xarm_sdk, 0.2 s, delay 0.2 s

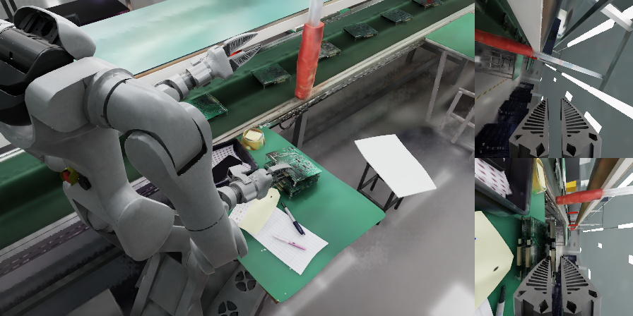R 514 -220 106, 93 -27 -25, 24 -8 97, 22. L 633 1 478, 88 -40 25, -10 36 93, 32. Camera -266 -536 1046, 57 38 -73, 56 -83 0
right.set_servo_cartesian([513.9, -220.3, 106.0, 104.7, -0.6, 73.6])
right.set_gripper_position(155)
left.set_servo_cartesian([633.4, 0.9, 478.0, 74.8, 15.8, 61.3])
left.set_gripper_position(226)

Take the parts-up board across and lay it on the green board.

right.set_servo_cartesian([503.7, -216.6, 83.1, 105.2, -1.0, 73.4])
right.set_gripper_position(231)
left.set_gripper_position(227)
